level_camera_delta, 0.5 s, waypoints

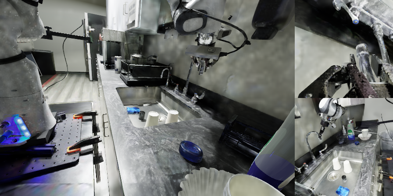R 314 72 664, 33 82 47, -82 0 58, 32. Camera 299, 4 39 92, 99 -11 0

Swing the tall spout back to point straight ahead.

R462500505498507502501
